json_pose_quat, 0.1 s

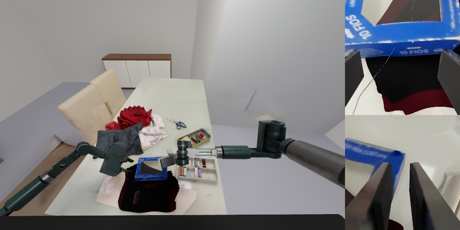R 487 19 91, 52 23 -82, 35 -93 -4, 13. L 440 253 76, 3 -61 -79, -100 -6 1, 59. Base. Camera 104 0 780, 76 -1 -66, 0 -100 0
{"right": {"position": [0.487, 0.019, 0.091], "rotation": [0.073, -0.940, -0.166, -0.290], "gripper": 0.013}, "left": {"position": [0.440, 0.253, 0.076], "rotation": [0.224, 0.691, -0.647, 0.232], "gripper": 0.059}, "base": [0.000, 0.000, 0.000]}

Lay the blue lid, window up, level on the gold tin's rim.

{"right": {"position": [0.478, 0.019, 0.091], "rotation": [0.079, -0.938, -0.142, -0.307], "gripper": 0.012}, "left": {"position": [0.440, 0.253, 0.075], "rotation": [0.224, 0.692, -0.646, 0.231], "gripper": 0.060}}
